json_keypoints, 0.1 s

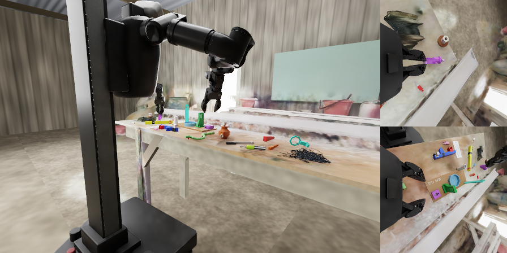R 422 -181 135, 38 43 -82, 81 -58 7, 60. L 583 449 63, 36 34 -87, 68 -73 0, 8. Camera -577 -840 258, 76 62 -18, 63 -77 0
{"right": {"points": [377.1, -232.1, 233.5, 390.0, -157.8, 132.0, 454.4, -204.4, 137.3]}, "left": {"points": [540.2, 408.4, 166.7, 593.0, 439.2, 62.5, 573.9, 459.5, 62.6]}}

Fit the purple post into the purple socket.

{"right": {"points": [377.0, -232.0, 233.4, 389.7, -157.7, 131.8, 454.3, -204.3, 137.2]}, "left": {"points": [539.8, 408.5, 174.4, 589.8, 441.9, 70.1, 576.1, 456.5, 70.1]}}
